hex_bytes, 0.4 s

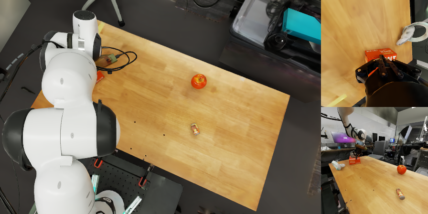R -335 917 377, -21 94 -27, -71 -34 -62, 0. Camera 990, 0 97 23, 100 0 0

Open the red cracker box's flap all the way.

8238A06D48065A572DFFD
